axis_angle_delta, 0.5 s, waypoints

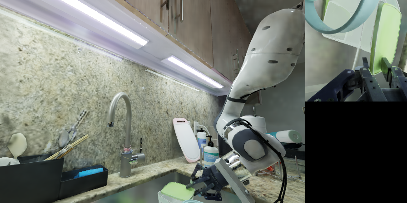R 652 -53 -23, 76 26 -59, 56 18 80, 26. Camera 409 455 230, 67 -72 18, -74 -67 4

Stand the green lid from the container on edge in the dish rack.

position: 0.1 0.0 0.1; rotation: 0.07 -0.32 -0.94 0.1; gripper: 1.8
